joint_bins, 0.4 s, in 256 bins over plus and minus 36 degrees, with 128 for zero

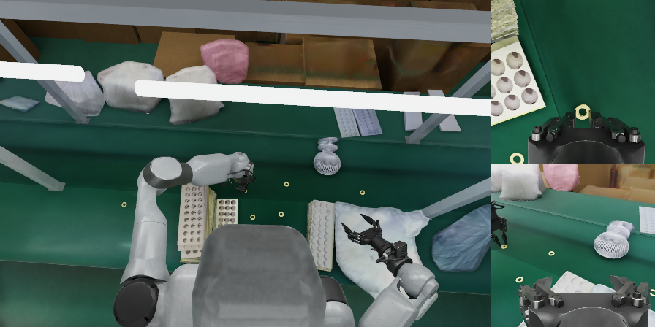R joints 83 -73 -86 116 5 -29 -80, 295 -447 223, 75 33 -57, 40 -91 -1, 89. L joints 159 83 -83 -64 145 -25 -46, 488 -19 12, -2 -5 -100, 94 -35 0, 22. Camera 28 -21 1280, 43 0 -90, 1 -100 1

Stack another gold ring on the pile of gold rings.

128 128 128 128 128 128 128 255 128 128 128 129 128 128 128 104
